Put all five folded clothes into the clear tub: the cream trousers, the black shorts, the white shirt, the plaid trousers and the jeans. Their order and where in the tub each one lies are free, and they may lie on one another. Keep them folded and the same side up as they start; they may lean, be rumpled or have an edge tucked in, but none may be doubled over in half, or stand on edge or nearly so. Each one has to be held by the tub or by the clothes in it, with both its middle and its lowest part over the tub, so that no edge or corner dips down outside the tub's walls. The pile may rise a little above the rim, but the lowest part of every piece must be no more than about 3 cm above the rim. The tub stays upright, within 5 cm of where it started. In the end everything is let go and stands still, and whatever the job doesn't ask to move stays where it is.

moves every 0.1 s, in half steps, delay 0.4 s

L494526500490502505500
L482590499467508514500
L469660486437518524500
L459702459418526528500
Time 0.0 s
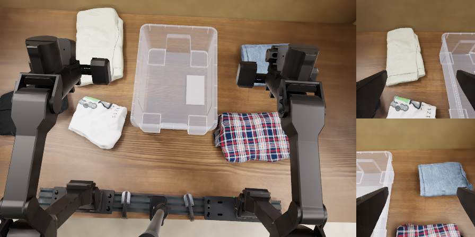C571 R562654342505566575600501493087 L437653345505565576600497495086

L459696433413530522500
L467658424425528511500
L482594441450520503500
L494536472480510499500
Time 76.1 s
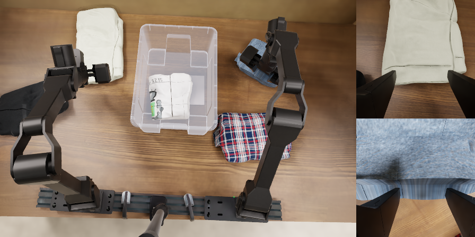C571 R580717367510599509578498437056 L422705364499580560599495509064

R506530500
R504528498
R502524496
R500522494
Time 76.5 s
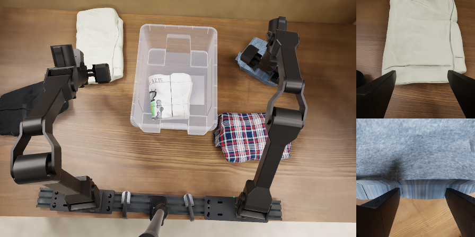C571 R581717368510599510578498437056 L422705364499580560599495509064

R500522494
R500522494
R502524494
R499524492
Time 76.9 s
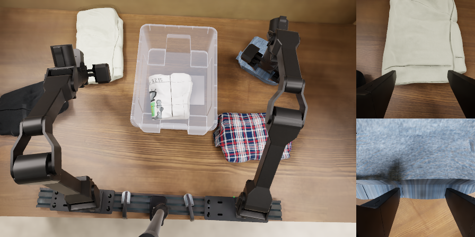C571 R581717369510599510578499437056 L422705364499580560599495509064

R499522492
R501522492
R499524492494498502500
R500524494
R499524492
R499524492
R501524492
R499524492
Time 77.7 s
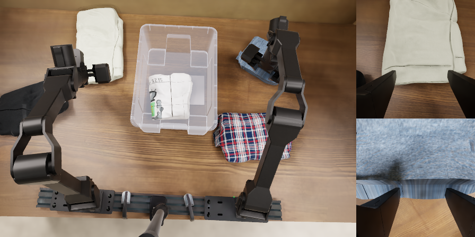C571 R581717369510599511578499438056 L422705364499580560599495509064

R499524492
R500512494498500500500
R500500494500500498500
R500494494500500498500
R498492494500500496500
R500486496502502496500
R498478498504502496500
R498474500504500496500
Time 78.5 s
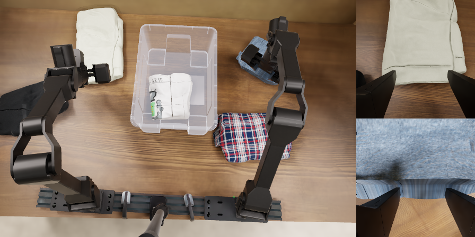C571 R581717369511599511579499438056 L422705364499580560599495509064

R501478512506500496500
R499486522508500495500
R502488526510500493500
R502488528510500493500
